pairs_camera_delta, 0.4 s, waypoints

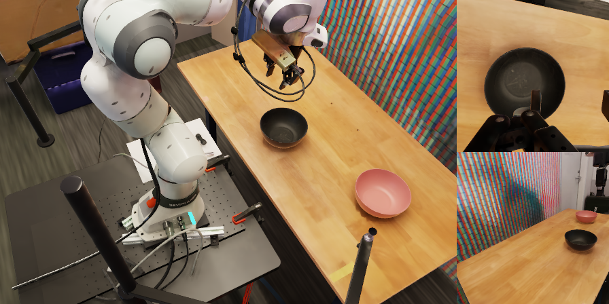R 144 -218 1164, -18 55 81, -62 -71 35, 53. Camera 1079, 0 -62 -79

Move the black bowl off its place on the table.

position x=+50 y=+24 z=+27 rotation rx=+2.5 ry=-6.5 rz=-7.1 grip=-9
